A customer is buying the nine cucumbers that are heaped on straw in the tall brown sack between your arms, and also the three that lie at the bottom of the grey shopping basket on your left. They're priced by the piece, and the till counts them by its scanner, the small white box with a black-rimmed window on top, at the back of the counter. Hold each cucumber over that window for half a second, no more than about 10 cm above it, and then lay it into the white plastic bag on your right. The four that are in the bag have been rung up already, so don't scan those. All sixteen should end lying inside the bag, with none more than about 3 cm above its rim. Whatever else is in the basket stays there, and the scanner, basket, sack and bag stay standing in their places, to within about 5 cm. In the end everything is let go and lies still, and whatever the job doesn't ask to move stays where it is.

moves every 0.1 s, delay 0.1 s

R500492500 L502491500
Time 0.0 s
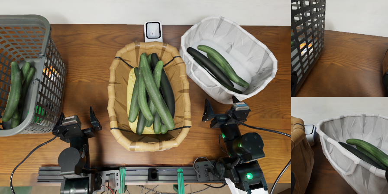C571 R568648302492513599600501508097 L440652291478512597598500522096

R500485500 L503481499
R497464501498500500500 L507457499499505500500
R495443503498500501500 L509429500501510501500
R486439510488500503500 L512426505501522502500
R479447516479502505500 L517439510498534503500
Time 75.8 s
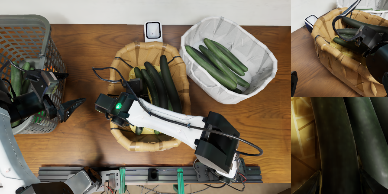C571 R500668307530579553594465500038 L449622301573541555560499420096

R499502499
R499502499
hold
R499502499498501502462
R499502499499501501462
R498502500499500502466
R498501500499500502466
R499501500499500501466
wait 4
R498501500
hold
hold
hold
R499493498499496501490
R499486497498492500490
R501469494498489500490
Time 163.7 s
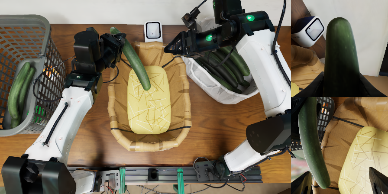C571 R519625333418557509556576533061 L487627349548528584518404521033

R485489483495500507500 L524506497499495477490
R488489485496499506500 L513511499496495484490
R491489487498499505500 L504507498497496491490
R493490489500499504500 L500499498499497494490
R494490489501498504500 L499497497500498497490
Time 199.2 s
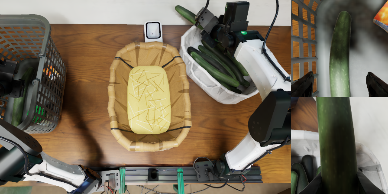C571 R567645376490566574562445557030 L368668325478582553595530493059

R566492460500502497490 L499498503502503501500
R564500460498501497490 L499498503502503501500
R553520464498500497490 L499498503502503501500
R542537470499499497490 L499498503502503501500
R521548480500497498490 L499499502
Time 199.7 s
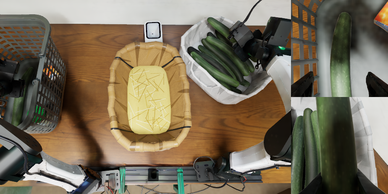C571 R597650362500569573566445552030 L368668325478581554595531491059

R506551487500495500490
R497543494500495501490
R496542495497496502490
R497537495497497501490
R498531496499497501490
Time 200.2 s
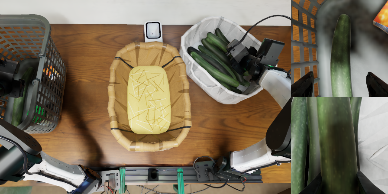C571 R601669358500568573564443552030 L368668326479581555594531490059

R498530496
R497532495498498501490
R497531494497498502490
R495535491494498502490
R495535491493498503490
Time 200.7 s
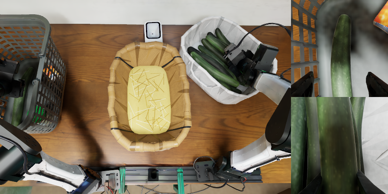C571 R602672360501564577563440549030 L368668326479581555594531490059

R495533491493498503490
R494532491493498503490
R494532491493498503490
R494532491493498503490
R494532491493498503490
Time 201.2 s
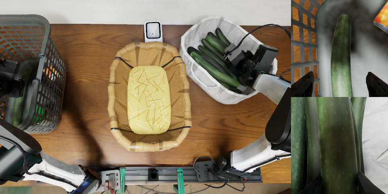C571 R602673360502564577563439549030 L368668326479581555594531490059

R494532491492498503490
R495532491492498503490
R497517495496499502514 L498506502
R500503499499500500513 L497514504
R499502499500500500511 L498514502
R500502499 L498523505
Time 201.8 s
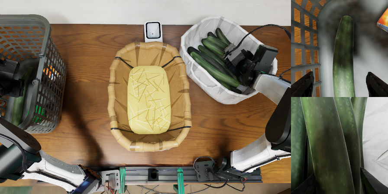C571 R602673360501564577563439549042 L367670327479580556594532490059

R500502499 L495529509
R501494498499500500500 L496531511
R501486498 L499526510
R500471499498499501500 L499514511
R501453502499499500500 L498506512
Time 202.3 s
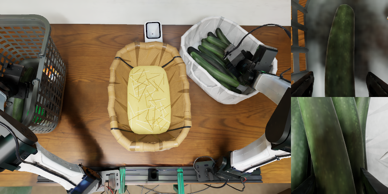C571 R601673358500568573564444552042 L364682329480582554595530489059

R502451505503499499500 L498500511
R503443508506499498500 L497498513
R503445506505499499500 L496496514
R502449505504499499500 L496496515
R502455504504499499500 L498496514
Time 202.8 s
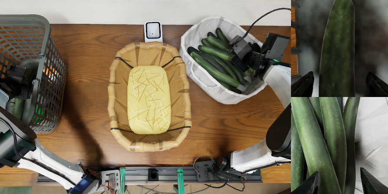C571 R601660359499570572564445554042 L364686330481582554595530489059

R501466500 L498494514
R501472499 L497493514
R501474499501498500500 L497492513
R501475499 L497492512
R501476499 L498493512
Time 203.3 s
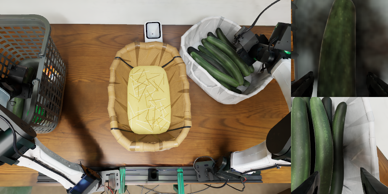C571 R601651360499570572564446554042 L363687331481582554595530489059

R501479498 L498493511
R501479497 L499493511
R501477498 L499493510
R500480498 L499493510
R500482498 L499493510
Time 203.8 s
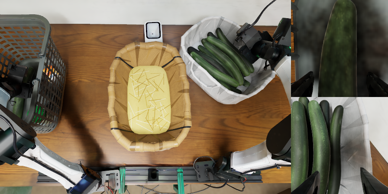C571 R602648360499570571564446554042 L363687332480582554595530489059

R500485497 L499493508
R500486497 L498494504
R500486497 L498497501
R500486497 L499499500500500500479
R501487498 L500499500500500500479
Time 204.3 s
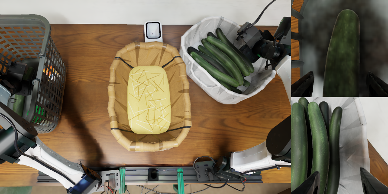C571 R601646360498569572564445554042 L363686334479581555594531490048

R501492499 L500499500500500500490
hold
R499502499
R500502500
R500502500
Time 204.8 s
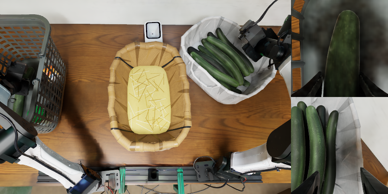C571 R602643360498568573563444554042 L363686334479581555594532490039

R500502500
R500502500 L500500499500500500462
R500502500 L500500500500500500462
L500500500500500500467
R500502500 L500500500500500500467
L500500500500500500467
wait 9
R497500498498500501500 L501491500
R494499497497501502500 L501482500500501500490
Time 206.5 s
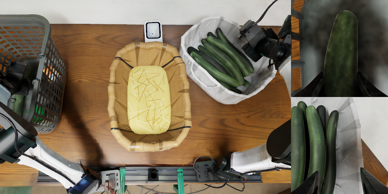C571 R601644360498568573563444554042 L363686334479581555594531490034

R487495496497501504500 L504460501
R482489497497501506500 L506439503502501503490
R472484494496501508500 L511415505504501507490
R465478493495502510500 L513394508508500511490
R459474491495502512505 L514383509510498513490
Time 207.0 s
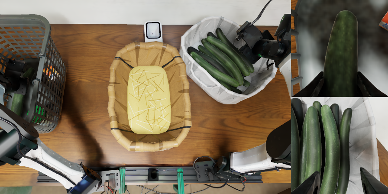C571 R596645356493576565568456559042 L368677332484586549596525488034

R457471490495503513505 L515385505509497512490
R455470489495503514500 L516394501507496511490
R454471489494503515500 L517399499507496510490
R453472488494503515500 L521402498507495508490
R453473488494504516500 L526401497507494506490
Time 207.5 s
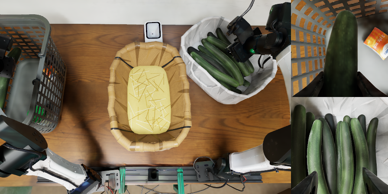C571 R580638350482583554575476562046 L376641333476583550594533490034

R452475488493504516505 L542414498509493496490
R452475487492504517505 L555430500510491487490
R452476487492503517505 L566462502508490475490
R452479488491503517500 L571481506508490467490
R451482488490503517500 L576495509507490462490
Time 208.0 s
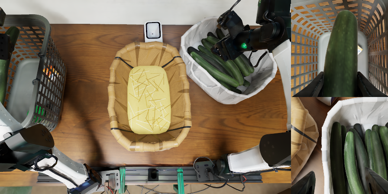C571 R561628342467584543580500560053 L399615333486584553599517500034

R450485488488503517500 L581497507508489459490
R451489488487503518500 L587497505509489457490
R451490488486503518500 L590492502511489457490
R451490487486503518505 L592491501513489457490
R450489486486503518505 L592495501512489456490
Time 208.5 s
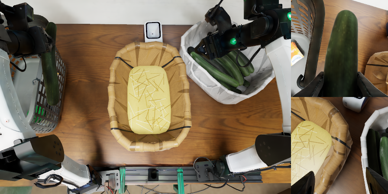C571 R543621336452581533579524556056 L430619340517576563595470511034

R450492485485503517500 L591501500510489455490
R449494485485503517500 L589506499508489455490
R452498486485503516500 L586510498506489455490
R456500487486503515500 L583511497504489455490
R462504488487502513505 L576512497502489456490
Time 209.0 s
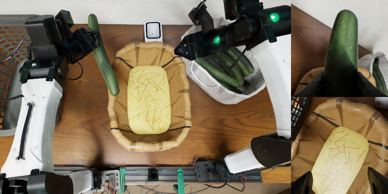C571 R527617331439575525575544550058 L463622346539547579572431506034

R466507487487502511505 L568513499501487459490
R472506488489501509500 L552512500500487465490
R477505488491501508500 L540512502499488470490
R483503491493500506500 L521516504496489479490
R487502491495500505500 L510519503495491486490
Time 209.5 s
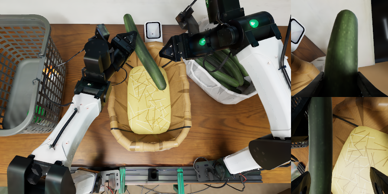C571 R517619328431570519570558541063 L492623348548518586534406500034

R490500493498499504500 L501511501497493492490
R493500493499499502500 L498504499499495495490
R494498493 L497503498499497497490
R494497493 L497504497
R495497494 L498504497
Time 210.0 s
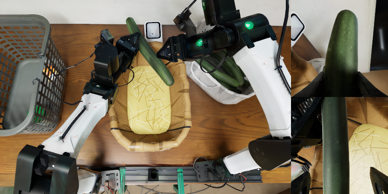C571 R515620328430569517570561538063 L494626349544517588526403506034

R496497494 L498504497
R497498495 L499502497
R498499497 L500499498
R498500498 L500497498
L500496498
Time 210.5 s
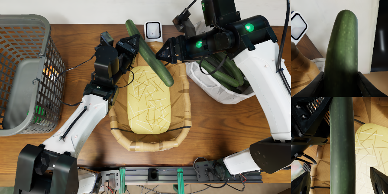C571 R514619326429569517569561540063 L494628349544518588525403507034

L500497498
L500496499
L500495499
L500495499
L500496499
L500495499
L500496499
L500496499
L500497499
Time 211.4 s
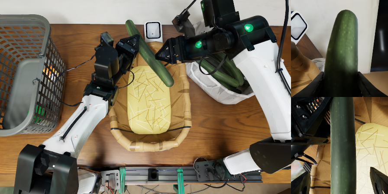C571 R514619326429569517568561540063 L494628349544517588525403507034

hold
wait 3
R496503505500499500500
R491506509
R484513513499498500500
R479519516
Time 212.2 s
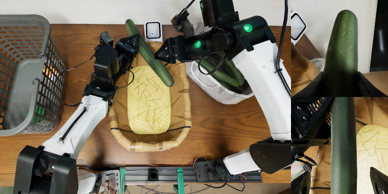C571 R512619327428567517567561542063 L494627349544517588525403506034

R483521515497499499500
R485520513
R488518511
R488521510497501498500
R491525509496502497500
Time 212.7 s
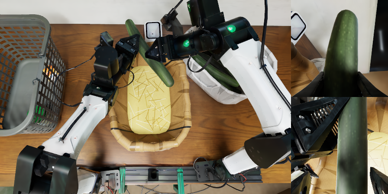C571 R505621329426566516565562545063 L494627349544517588525403506034

R493527509495502497500
R493527507495502496500
R492526506495501496500
R491527506495501496500
R489528505495500497500
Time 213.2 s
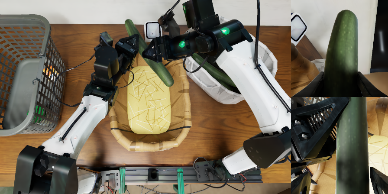C571 R504623331427566518566561544063 L493628349542517589525403506034

R491527504494500497500
R493524503494500497500 L502499500
R496518504495500498500
R498517505496500498500
R498517505496500498500
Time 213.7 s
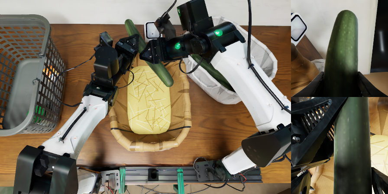C571 R502626331427567517566561543063 L493628349543517589525403506034

R498517505496500498500
R498514504497500498478
R499507502499500499478
R500501501500500500489
hold
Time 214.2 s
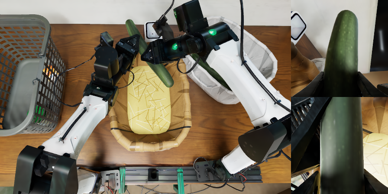C571 R501630332429569515568561541041 L494628348544517588525403506034

hold
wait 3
R500499500500500500460
R500499500500500500460
R498498498500499501466
R498498498500499501466
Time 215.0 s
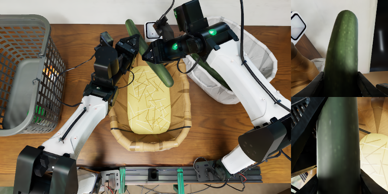C571 R501631332429569516568561541035 L493627349543517589525403506034

R498498498500499501466
R499498498
R499498498
R499498499
R499498499
R499498499
R499498499
R499498499
R499498499
R499498499
R499498499
R499498499
R499498499
R499498499
R499499499
R499499499
R499499499
R499499499
R499499499
R499499499
R499499499
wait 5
L500500500500500500540
L500500500500500500540
L500501500500500500534
R506504506502503496490 L499511498497500501505
R508505509502505495490 L495511489497500502500
R508505509502505495490 L491510481497500502500
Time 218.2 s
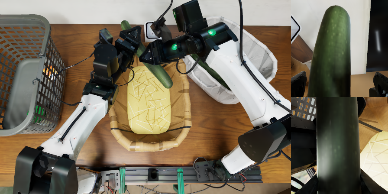C571 R499629330425565511563565542035 L494624349543514589523403504076

R509505514506503493490 L479506461499502504500
R510504520509501491490 L469500445501503506500
R511502533518497488490 L461496443508510515505
R512501543526493485490 L460498449514516524500
R516501551533490481490 L466507457516521532505
